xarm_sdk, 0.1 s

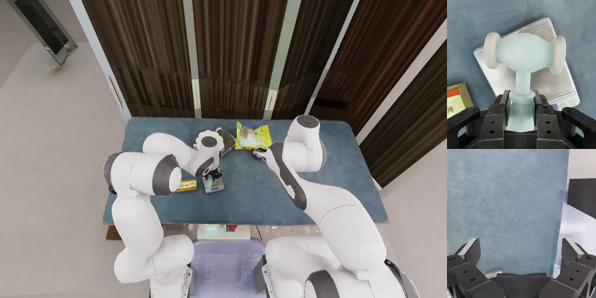R 334 -246 318, 1 1 -100, -100 -1 -1, 85. L 442 74 62, -1 2 -100, -17 -98 -2, 22. Camera -168 40 1224, 57 -3 -82, -3 -100 1
right.set_servo_cartesian([334.3, -246.0, 318.0, -179.4, 0.7, -89.7])
right.set_gripper_position(850)
left.set_servo_cartesian([441.7, 74.5, 61.9, -179.1, 0.8, -10.0])
left.set_gripper_position(222)

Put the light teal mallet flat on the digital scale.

left.set_servo_cartesian([444.5, 70.8, 49.7, -180.0, 0.2, -8.7])
left.set_gripper_position(0)
